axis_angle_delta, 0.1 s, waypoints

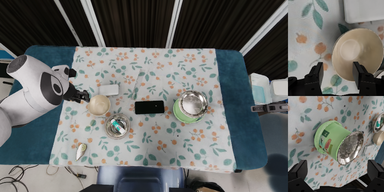R 442 -433 253, 11 70 -70, -28 70 66, 85. L 494 298 124, 2 -23 -97, 3 -97 23, 42. Camera 251 -2 828, 36 1 -93, 4 -100 1

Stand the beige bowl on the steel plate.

right position: 0.0 0.0 0.0; rotation: -0.58 0.71 -0.39 0.4; gripper: 8.5
left position: -0.7 0.5 -0.1; rotation: 0.70 0.68 0.20 1.3; gripper: 4.2
